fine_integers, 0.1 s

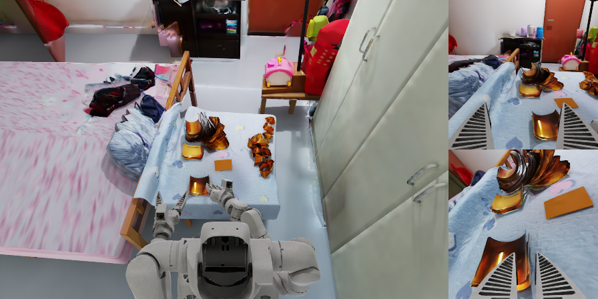R 480 99 43, 67 44 -60, 14 -87 -48, 32. L 343 258 242, 94 -1 -35, 0 -100 2, 119. Camera -170 -17 1381, 56 3 -83, 1 -100 -2
48003,9855,4258,-24252,680,-9927,3178,34323,25765,24193,25696,163,17778,11890

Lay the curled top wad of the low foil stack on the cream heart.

48003,9855,4257,-24248,695,-9934,3370,34323,25765,24193,25696,163,17778,11890
